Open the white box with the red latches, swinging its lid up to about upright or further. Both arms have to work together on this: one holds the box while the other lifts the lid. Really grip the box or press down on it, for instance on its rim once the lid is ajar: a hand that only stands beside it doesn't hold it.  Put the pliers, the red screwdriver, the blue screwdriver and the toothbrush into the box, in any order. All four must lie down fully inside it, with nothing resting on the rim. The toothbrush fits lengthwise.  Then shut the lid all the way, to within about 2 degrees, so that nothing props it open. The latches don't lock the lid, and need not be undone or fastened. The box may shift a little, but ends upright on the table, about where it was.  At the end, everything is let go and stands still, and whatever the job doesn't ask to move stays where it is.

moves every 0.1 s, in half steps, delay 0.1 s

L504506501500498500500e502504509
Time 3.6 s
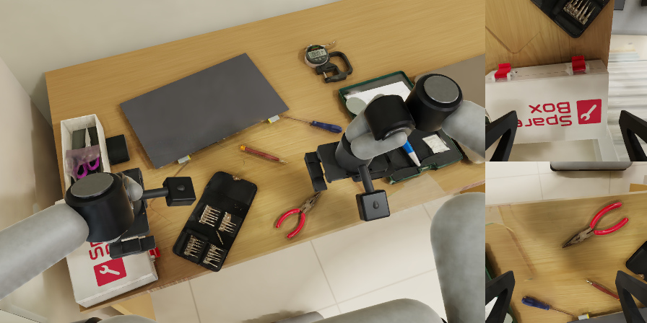C562 R543675334497600500403497476089e616618291 L453673313498600501528501404089e416587247

L518526503496492499500e505514530
L531548502494488500500e512524559
L542562496490488506500e522528582
L535562493490490516500e535524596
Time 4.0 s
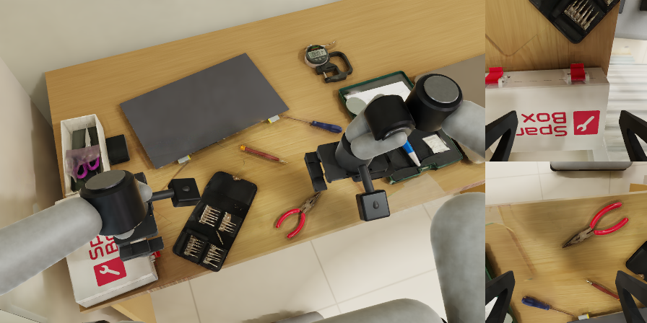C562 R543675334497600500403497476089e616618291 L456682312496600496536497407089e419589255

L520550495491496527500e545518598
L508534494491502533500e551510592
L499520496492504531500e547506574
L498508499496504522500e533502548
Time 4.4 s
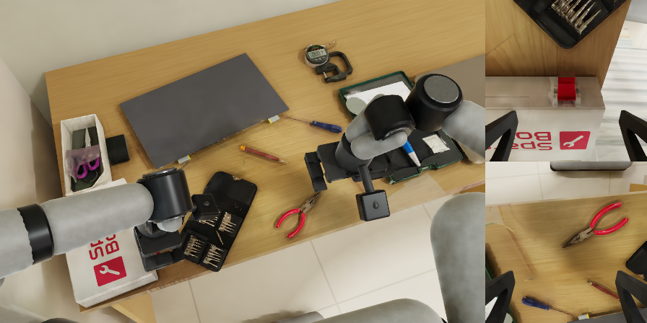C562 R543675334497600500403497476089e616618291 L457690310476596488539499408089e426592270

L499500504499502510500e515500521
hold
hold
hold
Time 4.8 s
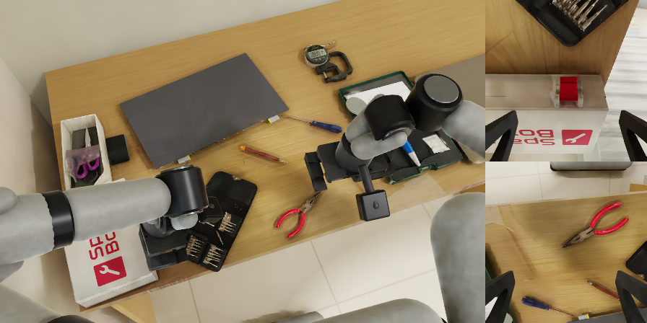C562 R543675334497600500403497476089e616618291 L457690310472595489538500408089e429592275

hold
hold
R493502502497504503500e498504501
R469506507490516514500e491520504
R439510513480532528500e480540507
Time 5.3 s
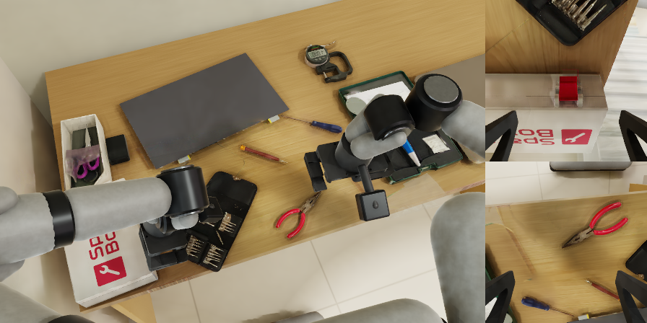C562 R542676335496600499403496478089e615619291 L457690310472595488539500408089e429592275

R406512519469546541500e468556510
R379512529458556549500e453568515
R358512538451560553500e437576521
R342510542447562552500e424576524
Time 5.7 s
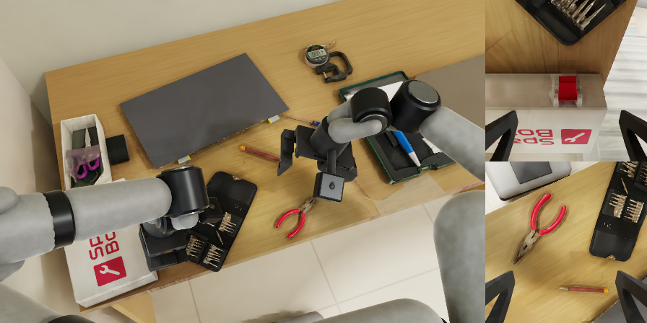C562 R523679339465592481407468517089e608630294 L457690310472595488539500408089e429592275

R335512540442562547500e411572524
R328516532438558540500e400564526
R327522521439552530500e392552528
R331524506443544520500e390540525
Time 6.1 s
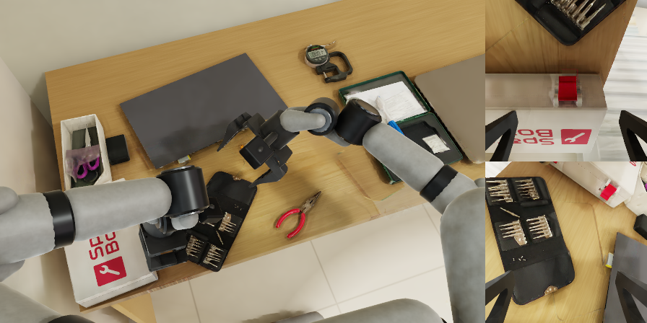C562 R486686347428563470441467574089e588644299 L457690310472595488539500408089e429592275

R343524490449536512500e395528522
R362522481456528503500e404516519
R387518473466520497500e417508516
R415510476476512496500e437502511
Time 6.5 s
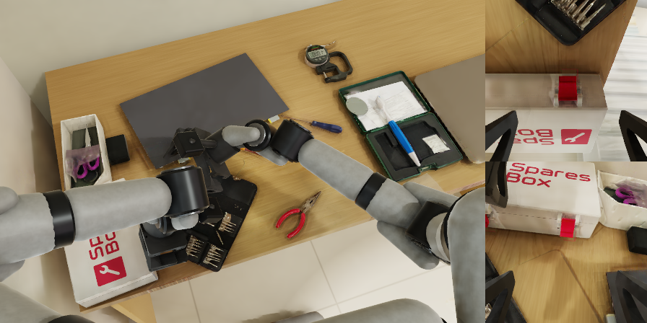C562 R459692343420551468460493591089e570649302 L457690310472595488538500408089e429592275

R450504485486506498500e461500506
R480500497494504500500e484498504
R497502503
R501504502
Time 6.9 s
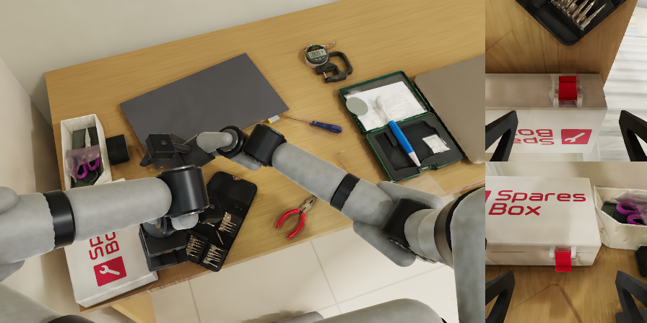C562 R452692341419549467462498592089e563650304 L457690310472595488538500408089e429592275

hold
hold
hold
hold
hold
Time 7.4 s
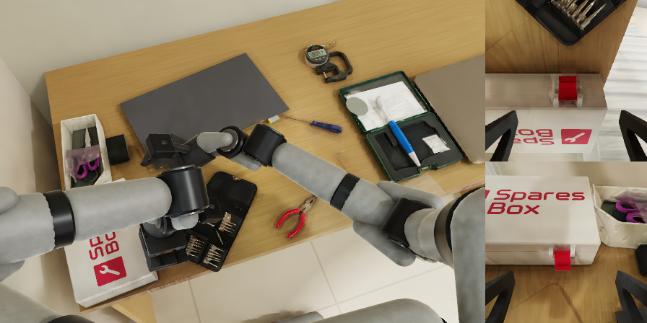C562 R452692341419549467462499593089e563649304 L457690310472595488538500408089e429593275

L498518499500502500495
L496534499500502500495
L501544498501502498492
L503546495499502498492
L501532496501500498492e508510508
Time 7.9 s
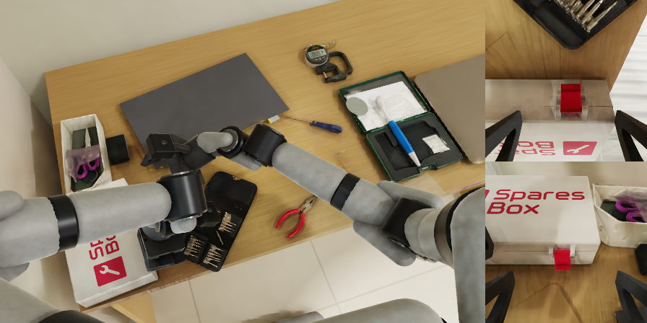C562 R452692341419549468462499593089e563649304 L456697310471595488538500408077e429595276

L501518496501500498492
L502506499501500498492
L503500505502500499492
L503500503501502498492
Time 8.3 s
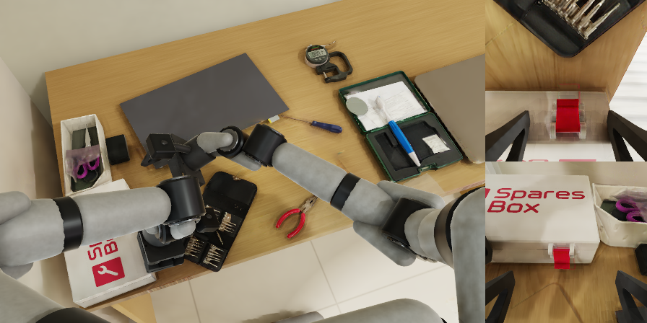C562 R452692341419549467462499593089e563649304 L455700309471595488538500408066e430597277

L504502501501502498492
L503500503501500498492
L505500503501500498492
L504502501500500500492
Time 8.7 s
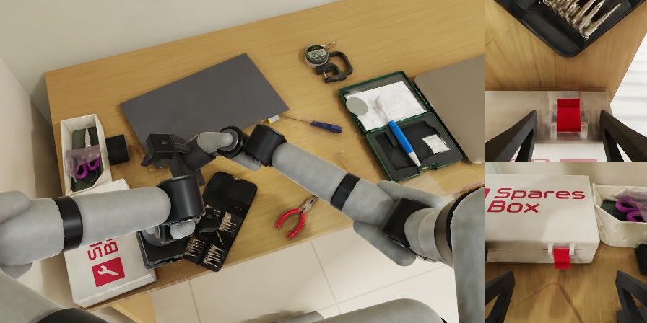C562 R452692341419549467462499593089e563649304 L455700309471595488538500407053e430596277

L502502501500500500492
L502500501500500500492
L500500500500500500492
L500500500500500500492
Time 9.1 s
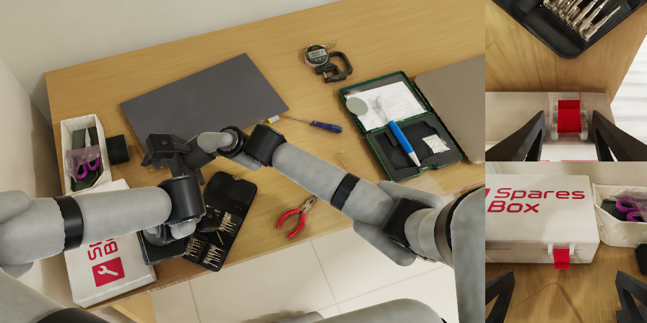C562 R452692341419549467462499593089e563649304 L456700309471595488538500407038e430596277

L500500500500500500492
L500500500500500500492
L500500500500500500492
L500500500500500500492
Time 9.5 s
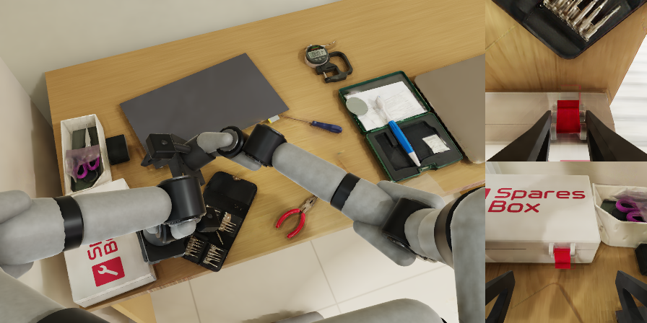C562 R452692341419549467462499593089e563649304 L456700309471595488538500407030e430596277

L500500500500500500495
L500500500500500500495
L498478499501500498506
L496458499501500496500
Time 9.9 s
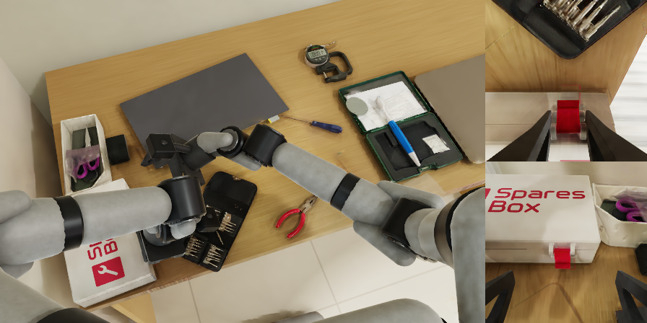C562 R452692341419549467462499593089e563649304 L456699309472595488537500407030e430594276

L488436499503500495500
L476428496503498495500
L479454494
L486482498
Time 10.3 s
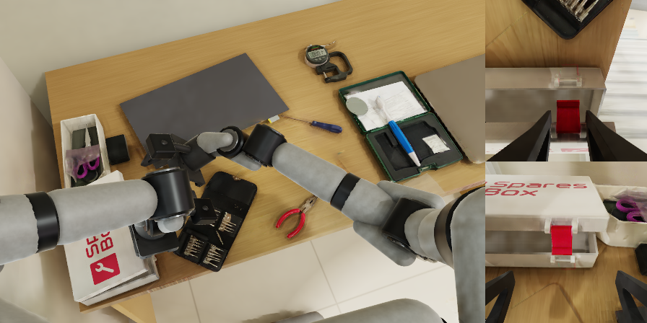C562 R452692341419549467462499593089e563649304 L454687309476597490537500407030e428586272

L495498497
L499500496
L499502496
L499502496
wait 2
R489504495500500500474
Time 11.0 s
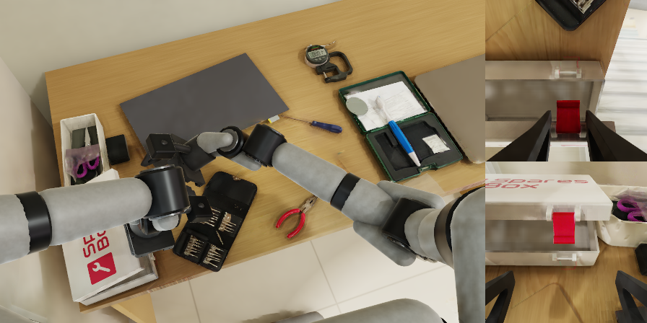C562 R452692341419549467462499593089e563649304 L454687309476597490537500407030e428584271

R480508489500500500474
R475512485501500498488
R471508484
R472510487
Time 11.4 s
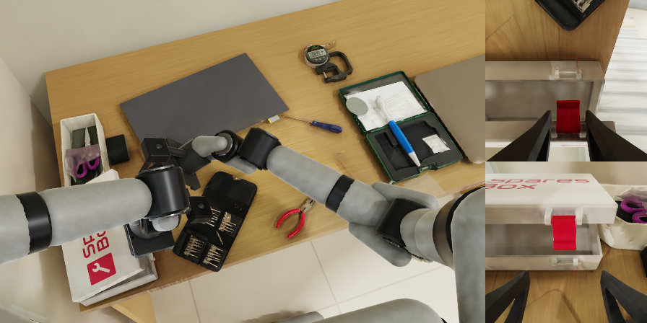C562 R449694339420550468463500593063e561650304 L454687309476597490537500407030e428584271

R478510488
R476508488
R476506490
R476504490
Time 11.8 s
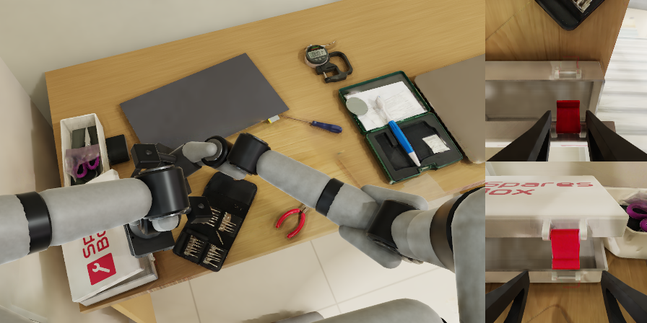C562 R444696337420550468463500593063e557650303 L454687309476597490537500407030e428584271

R476502490
R480504491
R482504491
R485504494
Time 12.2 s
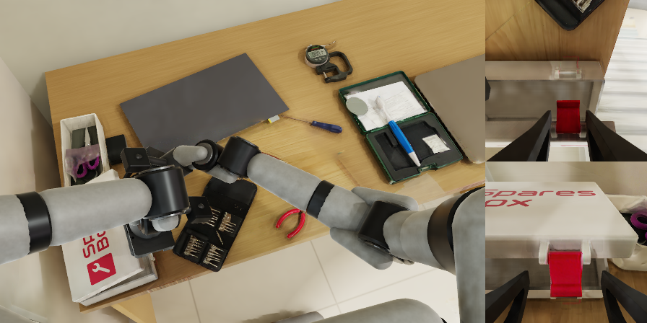C562 R441696336420550468463500593063e554650303 L454687309476597490537500407030e428584271

R493508496
R499510498
R503514497
R502512499
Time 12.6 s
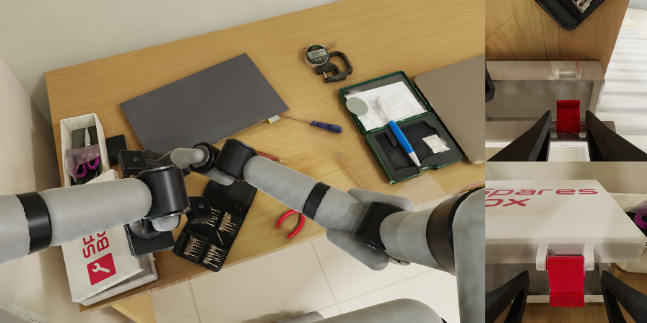C562 R440698335420550468463501593063e553651303 L454687309476597490537500407030e428584271

R502510501
R502512499
R504516499
R506518500
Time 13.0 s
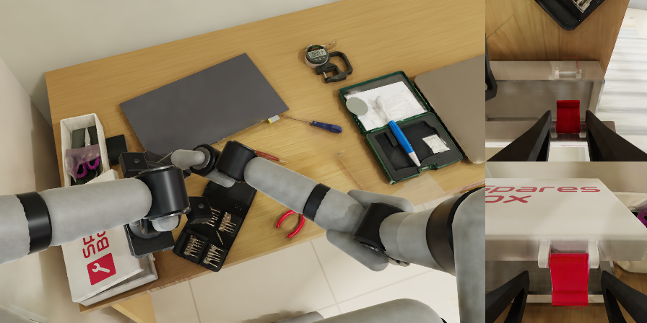C562 R440698335419550467462500593063e553651302 L454687309476596490537500407030e428584271

R506520500
R507520498
R509524498
R511526499
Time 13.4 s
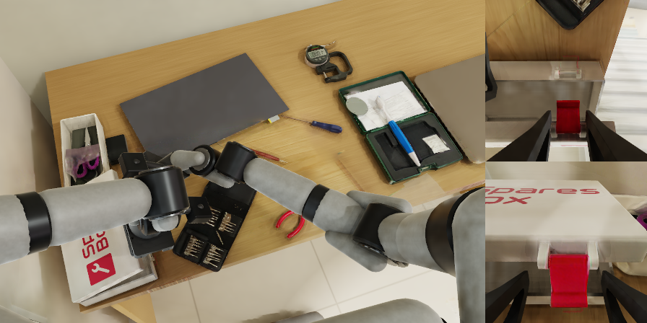C562 R439698335419548467462498592064e552651302 L454687309476596490538500407030e428584271

R513530497
R513530499
R513530499
R513530497
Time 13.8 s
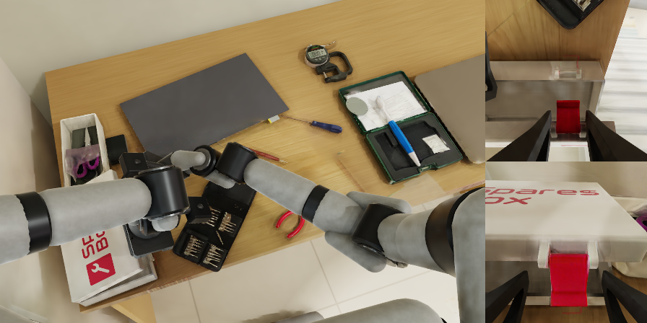C562 R439698335418547467462498592065e552651302 L453687309475596490538500407030e428584270

R515530498
R515530498
R515530498
R515530498
R515530498
R515530498 L488472497502500499500
R515530498 L475446492503500497500
R513530497 L464434487503500495500
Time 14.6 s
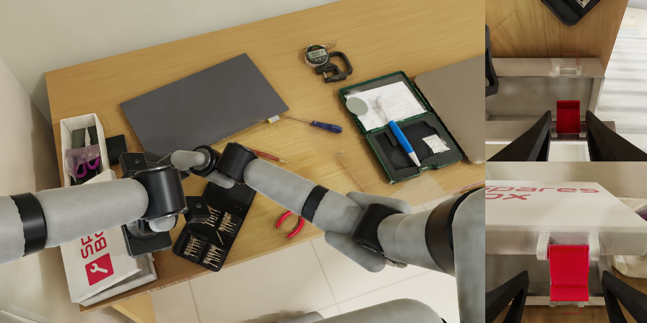C562 R439698335418547467462498592065e552651302 L451683308477597491538500407030e427579266

R515530498 L458438485504500493500
R515530500 L453444482502500494500
R515530500502502494500 L447448480502500494500
R515530498502502494500 L443454479503500495500
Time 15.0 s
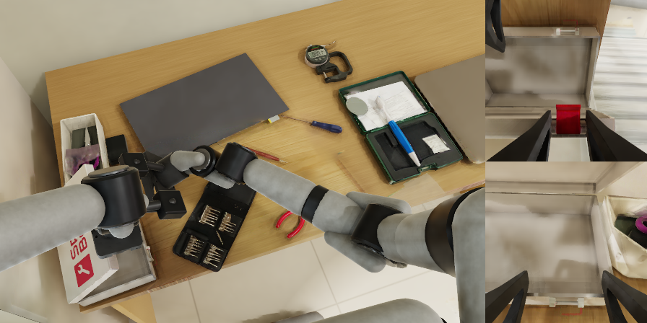C562 R439698335418547467462498592065e552651302 L443672305482598493536500407030e427567251

R515530500502502494500 L438458476503498495500
R516530500500500494500 L432466474503498497500
R516530500500500492500 L430472474501498496500
R516530500500500492500 L455484482
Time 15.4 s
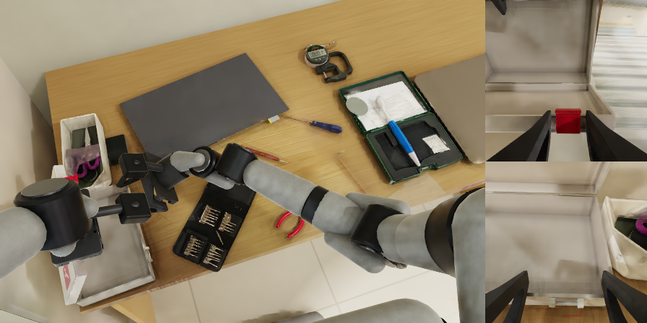C562 R438698334418546467462497592065e552651302 L432665300486599495536500407030e428562236

R516530500500502492500 L459490483501496498500
R518530501500502492500 L453492482501498496500
R518530501500502492500 L449492481
R518530501500502492500 L464496487
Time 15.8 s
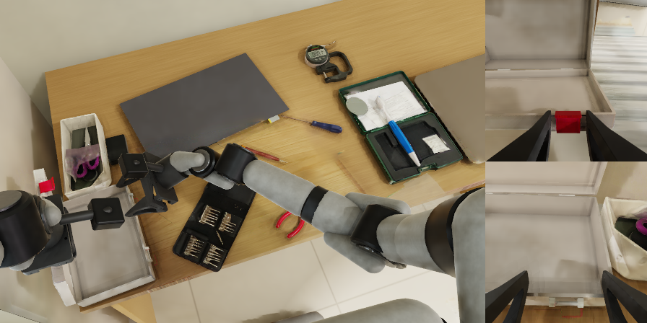C562 R438698334418546467462498592065e552651302 L425663297489599496536500407030e428561229

R518530501500502492500 L472498489
R518530501500502492500 L470500488500498500500
R518530501500500492500 L466500487
R518530501500500492500 L468500488500498500500
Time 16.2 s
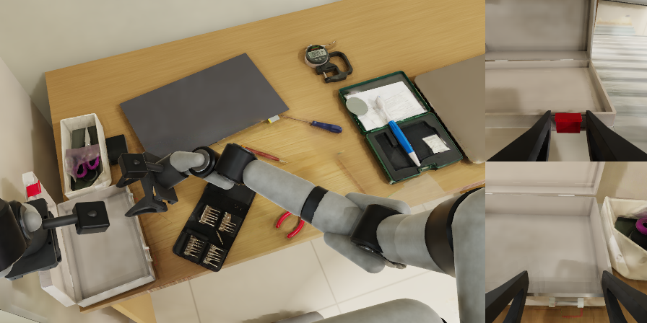C562 R438698334418546467462498592065e552651302 L421663296490599496536500407030e429561226

R518530501500500492500 L474502489
R518530501502502494500 L474502489
R518530501500502492500 L473502491
R518530501500500492500 L474502489e496510484
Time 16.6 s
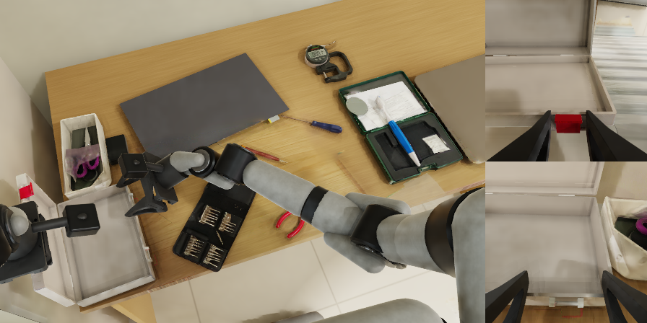C562 R438698334418546468462498593065e552651302 L419663295492600497536500407030e429562224

R518530501500500492500 L474502489e496510484
R518530501500500492500 L478504488499496502500
R518530501500502492500 L484502492
R518530501500500492500 L485500494
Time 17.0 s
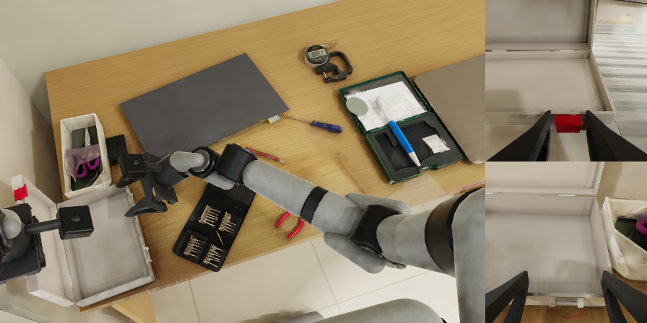C562 R438698334418546467462498593065e552651302 L417663294491600497536500407030e428563222

R518530501500500492500 L486500496
R518530501500500492500 L486500496
R518530503500502492500 L488500497
R518530503500502492500 L490500497
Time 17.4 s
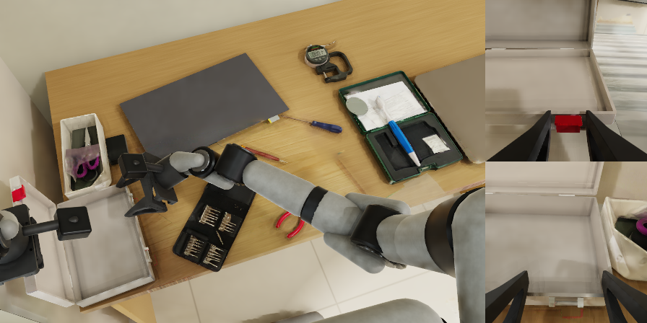C562 R438698334418546467462498593065e552651302 L417663294491600497537500407030e428563222

R518530501500500492500 L494500498
R518530501500500492500
R518530501500500492500
R518530503500502492500
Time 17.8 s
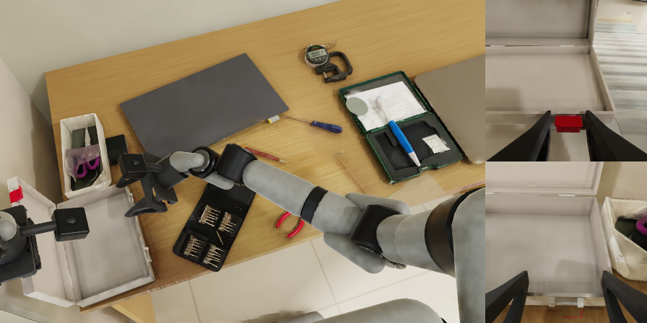C562 R438698334418546467462498593065e553651302 L416663294490599496537500407030e428563222

R518530503500502492500
R517496505500500492500
R516462508500500492500
R533456507505498489471
R543452503511494488471
R563452498515490481486
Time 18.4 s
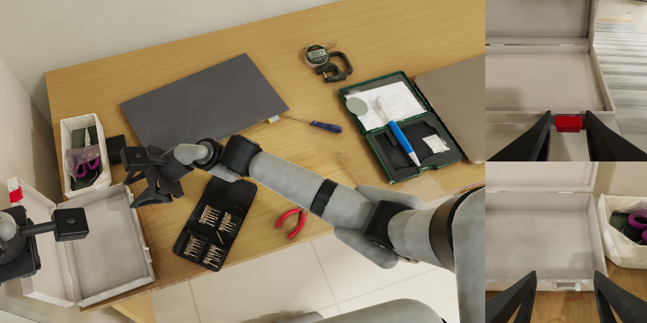C562 R444691335422554470462497593033e560648305 L416663294490599496537500407030e428563222

R581452500517490473500
R584442503517488473500
R580440502517488475500
R566454501514490479500
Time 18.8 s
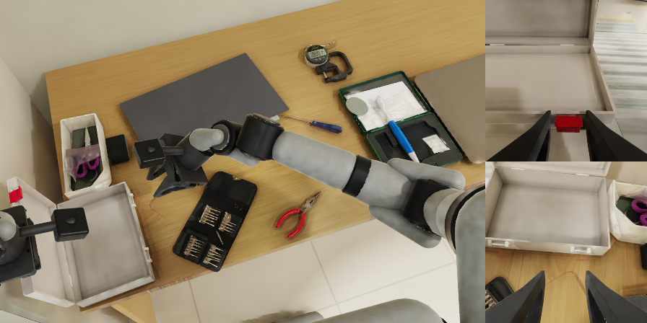C562 R460681336435571472456494589035e571639310 L416663294490599496537500407030e428563222

R552466497511492482500
R528482495504496491500
R510494494
R502498494
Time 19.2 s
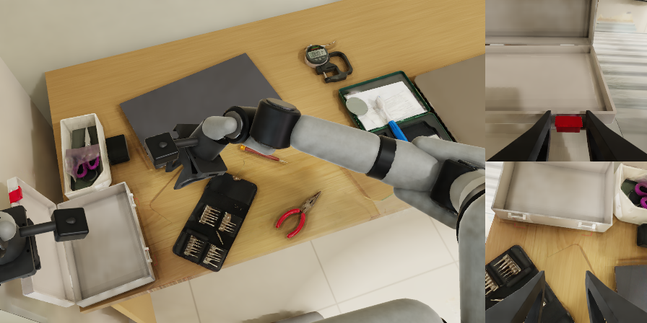C562 R467677336441577475453493588035e577633313 L416663294490599496537500407030e428563222

R500498494
R500498494
R500498494
R499498496
hold
R511510497503496495500e504494501
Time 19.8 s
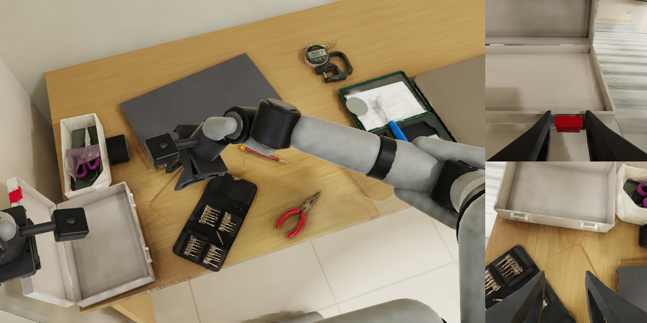C562 R467677335442577474452493588035e578632313 L416663294490599496537500407030e428563222

R543536493516490479500e517476505
R591570491529484460500e533454507
R638584501539480446500e546432506
R677578517545480437500e555416502
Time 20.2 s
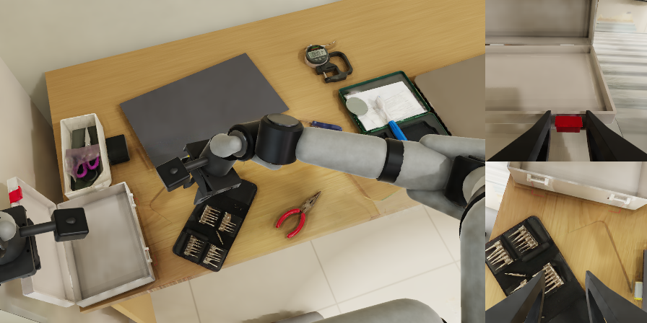C562 R482690331465592482441493580035e583625313 L416663294490599496537500407030e428563222

R700558527548480436500e557408494
R698532533544482443500e555408485
R678510532537486452500e549418480
R642496526530490462500e538434481
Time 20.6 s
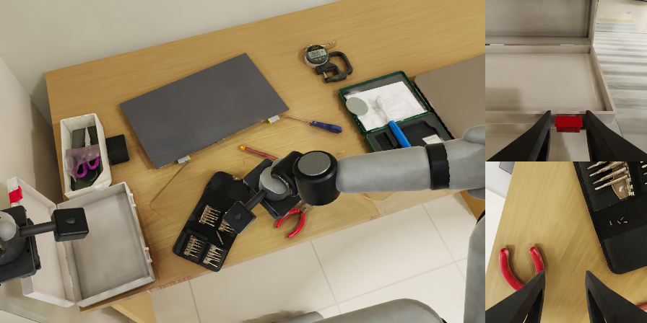C562 R522700334506600508429499570035e593610311 L416663294490599496537500407030e428563222

R584488520518494478500e522458485
R531488514508498492500e510480494
R501492511
R498496508
